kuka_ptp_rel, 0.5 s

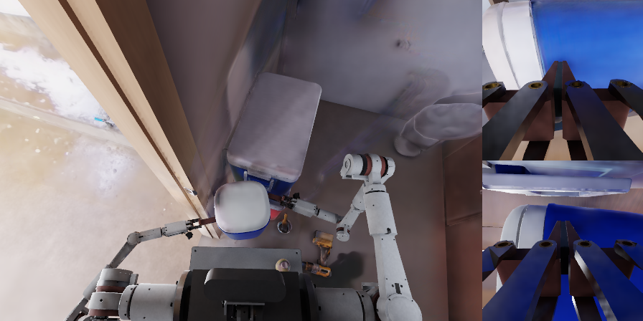R joints 2 89 -84 -113 -70 90 -114, 403 -107 675, 34 94 -2, 4 -3 -100, 0. L joints 95 53 -67 -116 75 -41 -9, 294 142 675, 28 -95 -13, 5 15 -99, 0. Camera 41 -2 1716, 46 3 -89, 2 -100 -2

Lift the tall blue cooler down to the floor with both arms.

R: PTP_REL {A1 -0.65, A2 -0.01, A3 -0.09, A4 0.41, A5 -0.10, A6 0.06, A7 -0.31}
L: PTP_REL {A1 0.28, A2 0.17, A3 -0.31, A4 -0.39, A5 1.88, A6 -0.09, A7 -1.36}
